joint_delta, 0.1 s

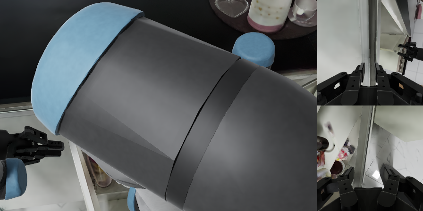R joints -230 -101 150 -145 -92 18, 289 -367 -49, 4 -11 -99, -93 -36 0, 56. L joints -187 -66 145 -176 -151 -12, 346 87 -37, -5 -88 -48, 4 -48 88, 20. Camera -114 -32 696, 56 -17 -81, -29 -96 0

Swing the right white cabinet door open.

R466513475549512478494 L500500500500500500499
